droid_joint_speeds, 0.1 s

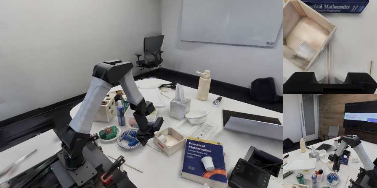R joints 1 132 64 -16 21 68, 355 -15 39, 11 -36 -93, -93 -37 4, 24. Camera -105 -469 663, 63 63 -44, 69 -72 -4

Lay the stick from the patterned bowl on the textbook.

[-0.01, -0.01, -0.01, 0.02, 0.00, -0.02, 0.68]
